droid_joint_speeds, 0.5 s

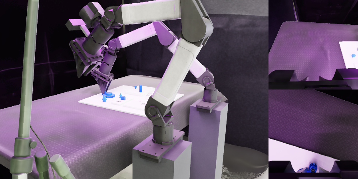R joints 18 136 114 -43 0 1, 500 -93 29, 41 13 -90, 29 -96 -1, 31. L joints 5 65 60 -36 4 3, 311 266 199, 75 -1 -67, 0 -100 1, 28. Camera -328 951 382, 51 -82 -25, -85 -53 0

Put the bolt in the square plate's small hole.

[-0.16, -0.26, -0.13, -0.30, 0.00, 0.02, 0.53, 0.00, 0.00, 0.00, 0.00, 0.00, 0.00, 0.63]
